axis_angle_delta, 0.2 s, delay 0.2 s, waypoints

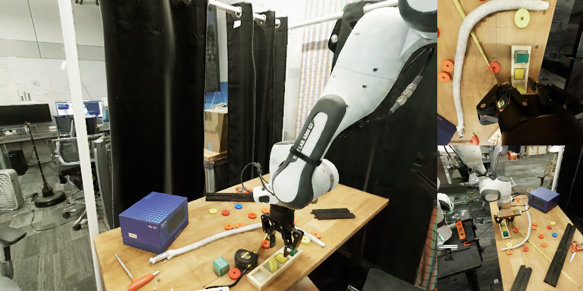R 420 -60 50, 0 2 -100, -100 9 0, 44. Camera 129 469 541, 70 -67 -25, -70 -72 -3

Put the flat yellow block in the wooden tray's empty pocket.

position: -0.4 -0.1 7.8; rotation: -0.98 0.14 0.12 1.1; gripper: 4.5
